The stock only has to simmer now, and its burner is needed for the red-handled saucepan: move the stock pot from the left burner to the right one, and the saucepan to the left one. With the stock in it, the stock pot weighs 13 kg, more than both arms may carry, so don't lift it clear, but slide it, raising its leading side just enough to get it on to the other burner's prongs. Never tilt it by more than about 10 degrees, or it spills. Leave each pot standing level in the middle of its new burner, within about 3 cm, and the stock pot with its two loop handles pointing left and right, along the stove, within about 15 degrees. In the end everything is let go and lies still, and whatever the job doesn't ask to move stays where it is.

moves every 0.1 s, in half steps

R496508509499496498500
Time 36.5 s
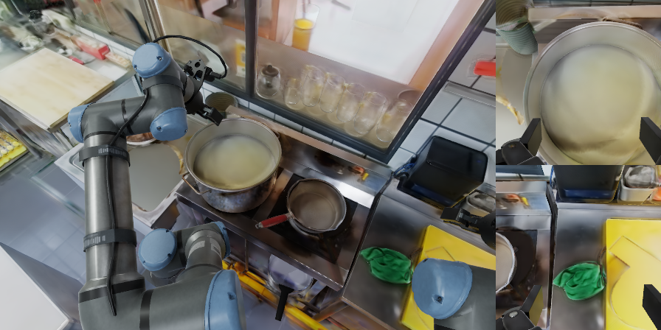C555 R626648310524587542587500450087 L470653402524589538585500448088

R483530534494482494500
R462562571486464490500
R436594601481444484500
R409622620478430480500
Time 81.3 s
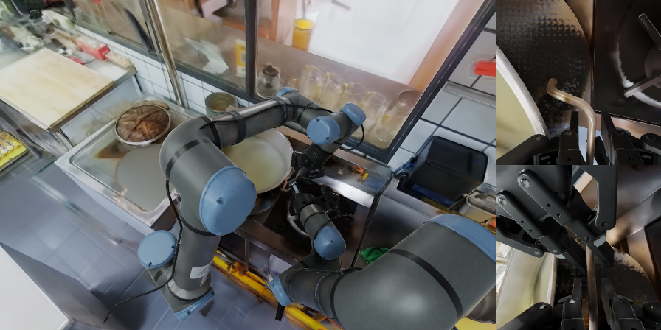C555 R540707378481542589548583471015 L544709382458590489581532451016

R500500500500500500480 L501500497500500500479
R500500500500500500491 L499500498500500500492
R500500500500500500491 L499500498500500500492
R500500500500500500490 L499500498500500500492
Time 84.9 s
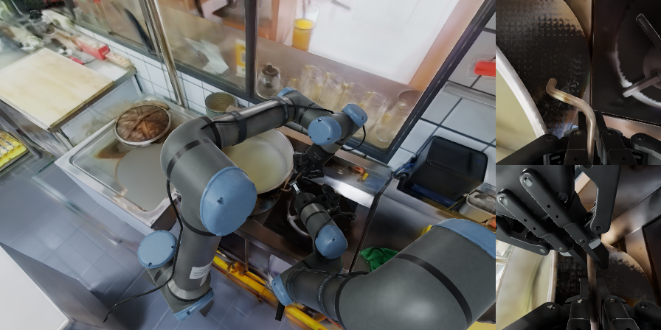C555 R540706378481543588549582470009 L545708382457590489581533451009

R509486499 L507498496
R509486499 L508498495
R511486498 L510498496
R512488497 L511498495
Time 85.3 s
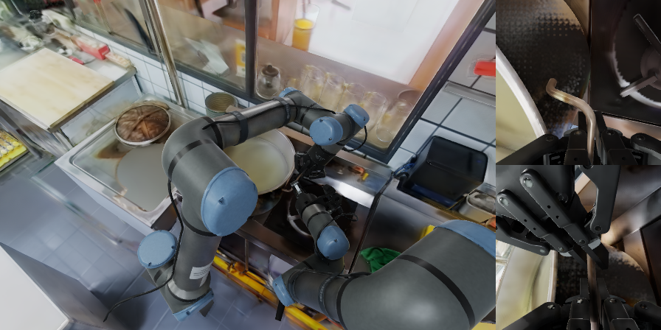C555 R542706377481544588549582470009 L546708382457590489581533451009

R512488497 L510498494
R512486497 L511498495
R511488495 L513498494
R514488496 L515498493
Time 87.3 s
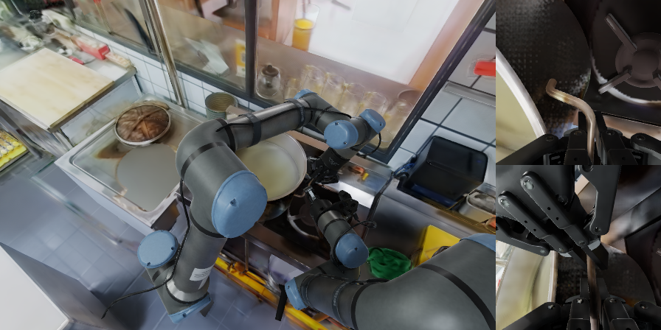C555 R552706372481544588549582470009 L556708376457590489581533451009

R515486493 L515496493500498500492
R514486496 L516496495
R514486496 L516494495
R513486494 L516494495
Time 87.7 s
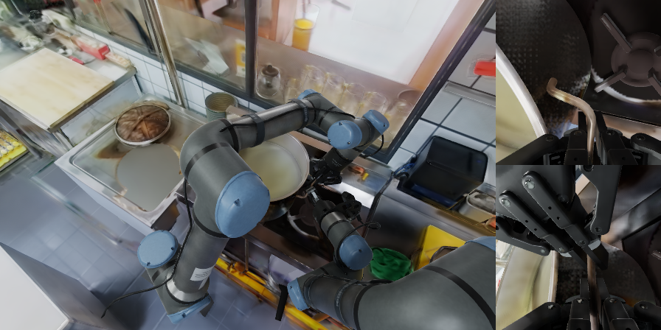C555 R554706371480544588549582470009 L558708375456589489581533452009

R515486493 L516494492
R515488493 L516494492
R515488493 L517494494
R513488494 L516494495
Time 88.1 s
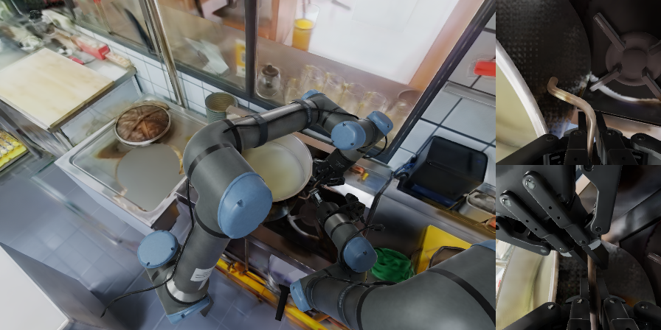C555 R556706370481543588549582470009 L560708374457589489581533452009

R500500500500500500491 L500500500
R500500500 L500500500
R490500504
R492500505
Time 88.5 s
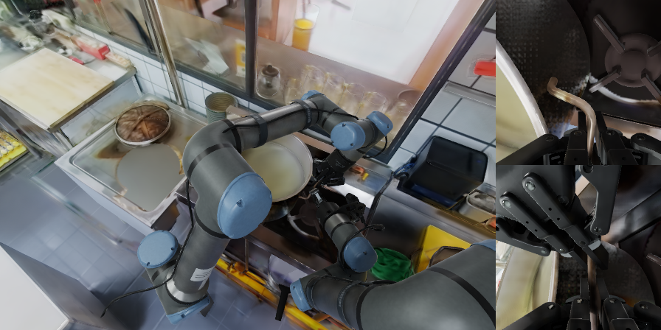C555 R556706370481544588549582470009 L560708374457590489581533452009

R492500505
R492500503
R491500501
R491500501500498500523 L501500497500500500523
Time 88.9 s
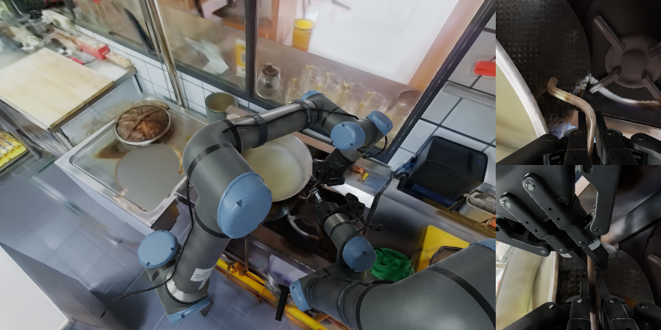C555 R556706370481544588549582470009 L560708375457590489581533452009

R491500501500498500523 L501500497500500500523
R491500501500498500523 L501500497500500500523
R492500503501500502513 L499500498500500500513
R494500501
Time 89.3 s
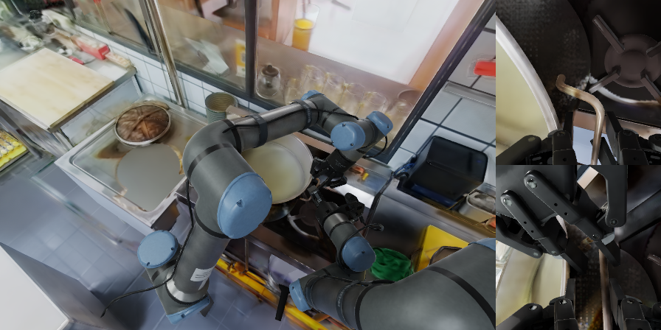C555 R556706370481543588549582470032 L561709374457590489581533452032

R494500501
R496500500
R496500500
R496500500
R496500500
R496500500
R496500500
R496500500
R496500500
R496500500
R496500500
R496500500
R496500500
R496500500
R496500500
R496500500
R496500500
R496500500
R496500500
R496500500
R496502500
R497504499
R499506498
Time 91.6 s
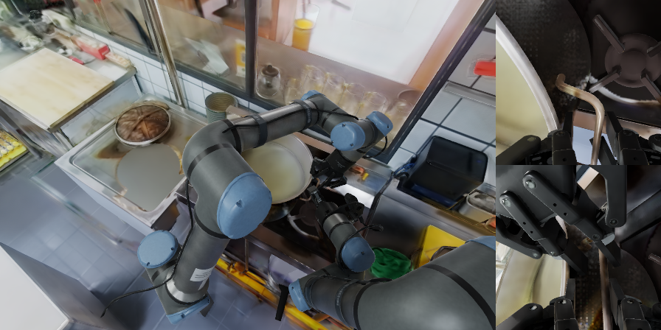C555 R556706370481543588549582470032 L560709374457590489581533452032

R501506497
R501506497
R501508497
R501510497
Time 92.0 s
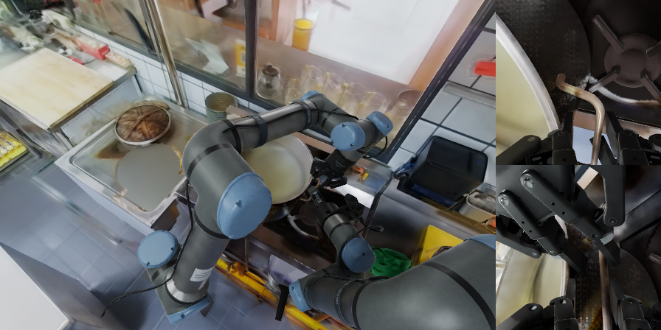C555 R556706370481543588549582471032 L561709374457590489581533452032

R501510497
R502510499
R502510499
R502510499
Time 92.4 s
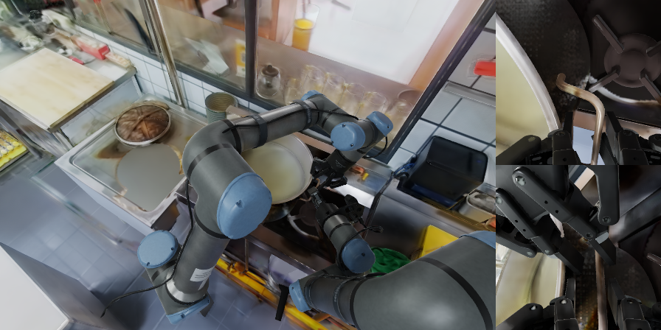C555 R556707370481543588549582471032 L561709374457590489581533452032

R499508498
R499510498
R499510498
R499510498
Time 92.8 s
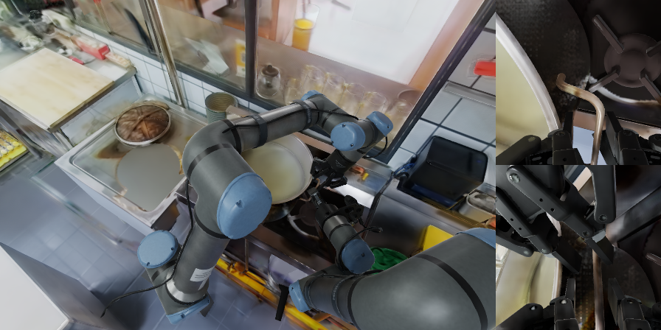C555 R556708370481543588549582471032 L561709374457590489581533452032

R497510499
R497508499
R500506500
R500504500
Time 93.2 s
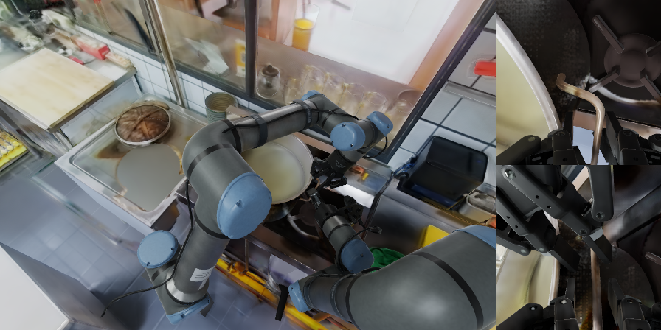C555 R556709370481543588549582471032 L561709374457590489581533452032

R500504500
R499504498
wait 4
R500502500499500498468
R500500500500500500468
R500500500500500500469
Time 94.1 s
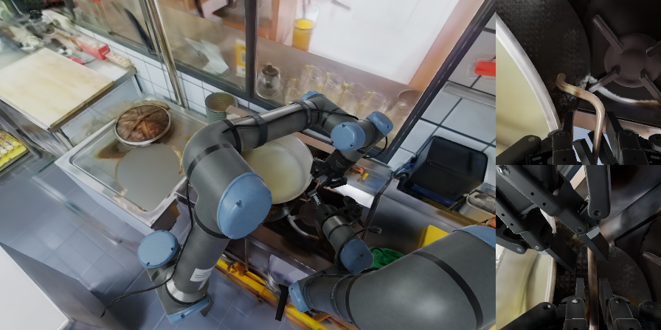C555 R556710370481543588549582470012 L561709374457590489581533452032

R500498500500500500484
R500498500500500500491
R500498500500500500491
R500498500500500500491
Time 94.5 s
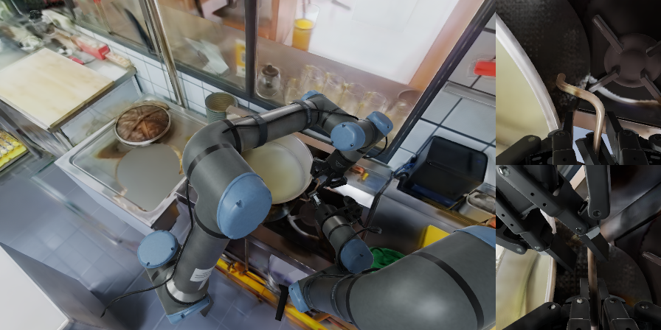C555 R556710370481544588549582470009 L561709374457590489581533452032

hold
hold
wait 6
R498496501
R498496501
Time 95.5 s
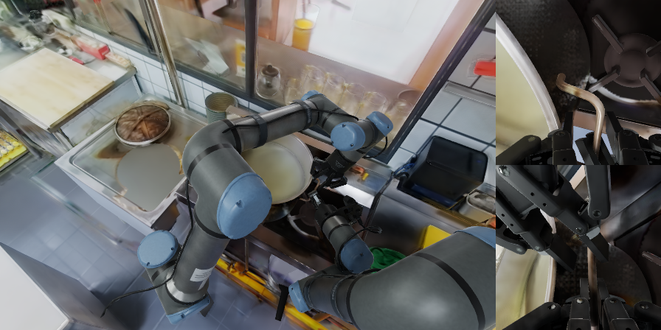C555 R556710370481544588549582470009 L561709374457590489581533452032

R498494501
R498494504
R498492504
R498492504
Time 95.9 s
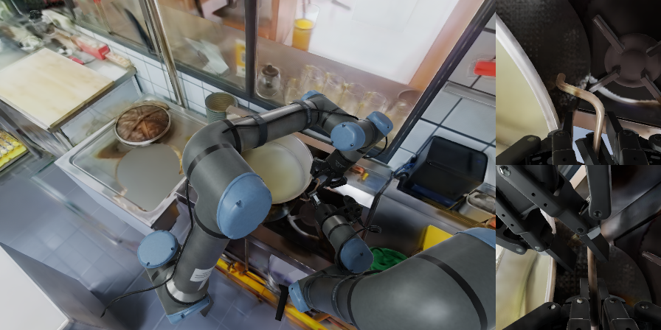C555 R556710370481544588549581469009 L561708374457590489581533452032

R497492502
R497492502
R495490503
R495490503
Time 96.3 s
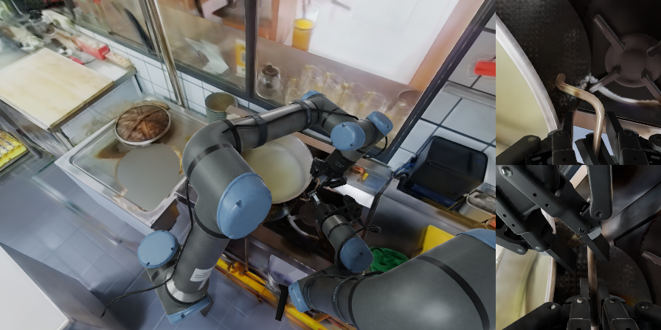C555 R556709370482545588549581469009 L560708374457590489581533452033

R495488503
R495488503
R493488504
R496488505
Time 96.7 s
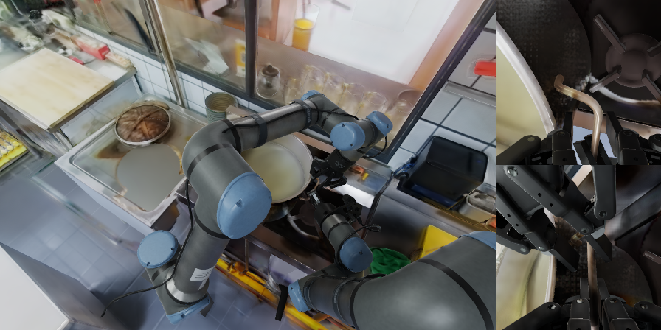C555 R555709370482545588549581469009 L560708374457590489581533452033

R496488505
R496490505
R496490505
R496490505
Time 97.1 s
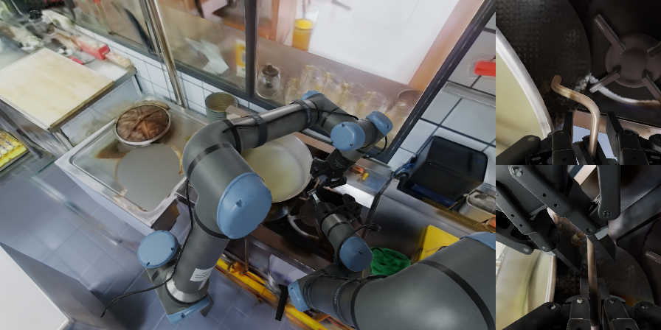C555 R555708370481545588549581469009 L560708374457590489581533452033

R493488504
R493488504
R493488504
R495490503
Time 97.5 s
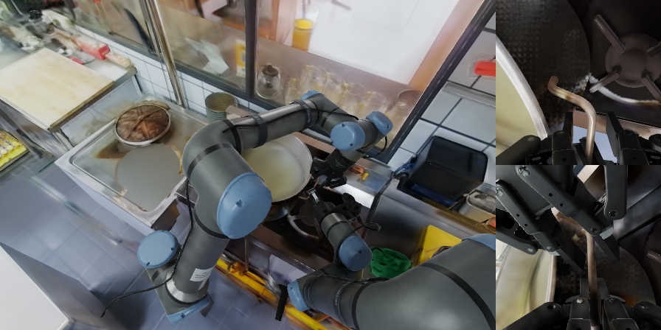C555 R555707371482545588549581469009 L560708374457590489581533452033

R496490505
R498490504
R498490504
R499490503
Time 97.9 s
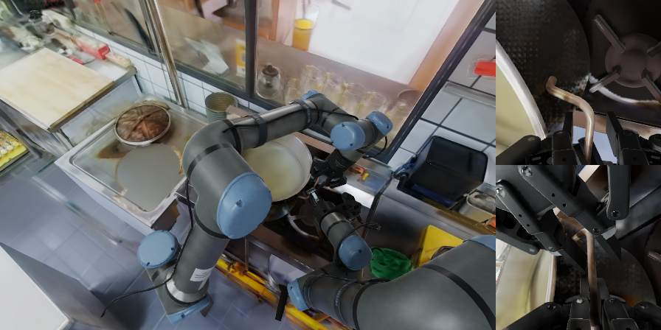C555 R555707371482545588549581469009 L560708374457590489581533452033

R498488504
R499488503
R499488503
R499488503
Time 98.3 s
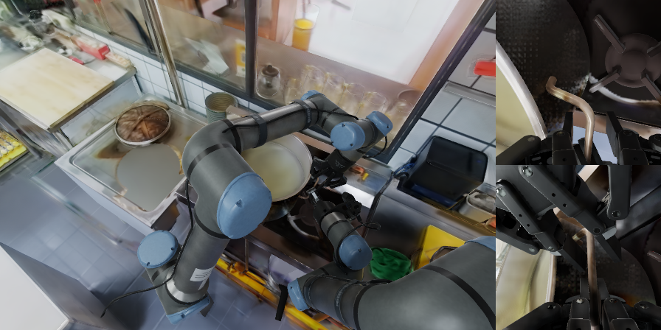C555 R554707371481545587550581469009 L560708374457590489581533452033

R499488503
R499488503
R499488503
R499488503
R499488503
R499488503
R499488503
R499488503
R499488503
R499488503
R499488503
R499488503 L500500500500500500468
R499488503 L498500501500500500468
R499488503 L498500501500500500468
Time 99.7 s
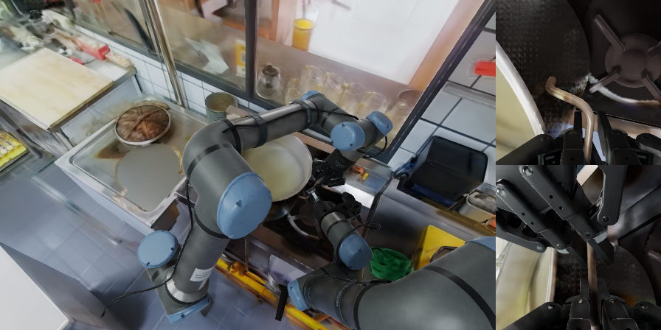C555 R554707371481545587550581469009 L560708374457590489581533452013

R499488503 L498500501500500500485
R499488503 L500500500500500500492
R499488503 L500500500500500500492
R499488503 L500500500500500500492
R498488504
R498488504
R499488503
R499488503
R499488503
R498488504
R498488504
R499488503
R499488503
R499488503
R498486504
R498486504 L500498500
R498486504
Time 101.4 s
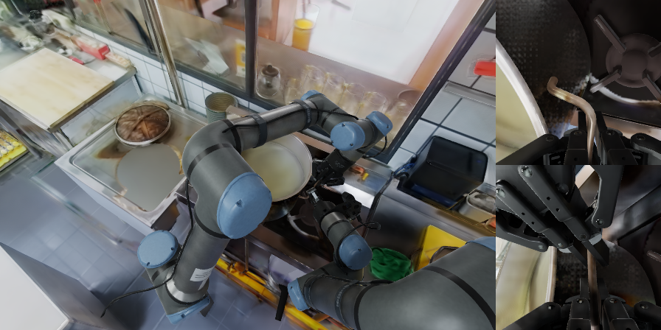C555 R555707371481545587550581469009 L560708374457590489581533452009

R498486504 L500496500
R498484504
R498484504 L501496502
R499484506 L501496502
R499484506 L501496502
